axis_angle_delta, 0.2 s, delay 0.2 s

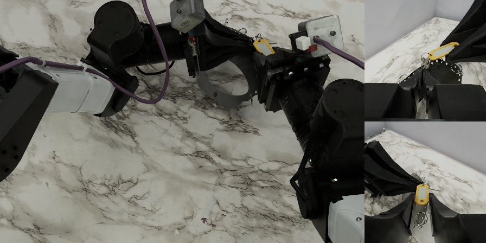R 516 11 143, 77 63 -11, 63 -78 -1, 21. L 543 54 107, 47 -87 12, -88 -47 4, 2. Camera 134 -4 755, 36 14 -92, 37 -93 0

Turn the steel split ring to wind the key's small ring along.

right position: -0.1 -0.2 -0.6; rotation: -0.53 0.67 -0.51 0.9; gripper: 0.0
left position: 0.0 -0.1 0.0; rotation: -0.18 -0.50 0.85 0.5; gripper: 0.0
